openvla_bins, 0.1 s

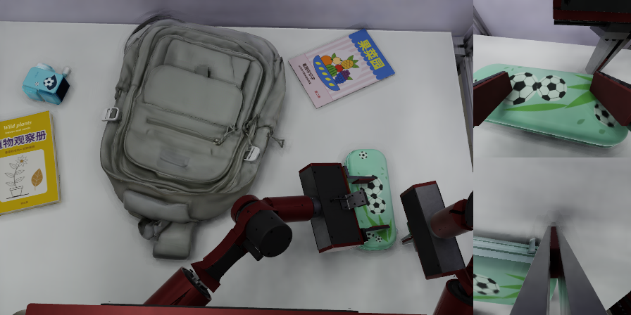R 345 164 944, 0 32 95, 19 93 -31, 0. L 270 92 938, 87 0 49, 19 92 -34, 92. Camera 969, 0 -35 -94

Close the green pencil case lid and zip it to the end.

125 128 130 126 128 128 0 128 128 128 128 128 128 254
